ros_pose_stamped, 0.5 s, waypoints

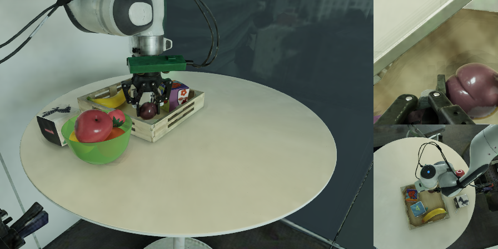R 619 28 44, -2 1 -100, -81 58 2, 55. Camera 147 -429 368, 72 49 -49, 57 -82 3
pose: {position: {x: 0.6189, y: 0.0280, z: 0.0439}, orientation: {x: 0.458, y: -0.889, z: -0.008, w: 0.006}}
gripper: {position: 0.0550}

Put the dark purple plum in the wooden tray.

pose: {position: {x: 0.6300, y: 0.0293, z: 0.0287}, orientation: {x: 0.450, y: -0.893, z: -0.002, w: 0.000}}
gripper: {position: 0.0142}
